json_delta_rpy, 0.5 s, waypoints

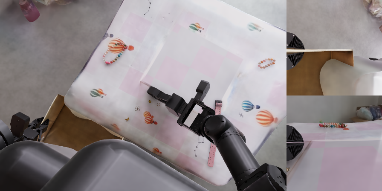R 324 83 20, 12 91 -41, -4 -40 -91, 0. L 29 407 -61, 57 0 -82, 0 -100 0, 3. Camera 150 25 981, 15 8 -99, 46 -89 0

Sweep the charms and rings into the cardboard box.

{"right": {"position": {"x": 0.0, "y": 1.7, "z": -2.8}, "rotation": {"roll": 0.1, "pitch": -0.1, "yaw": 0.0}}, "left": {"position": {"x": 0.2, "y": 0.0, "z": 0.0}, "grip": 0.00}}
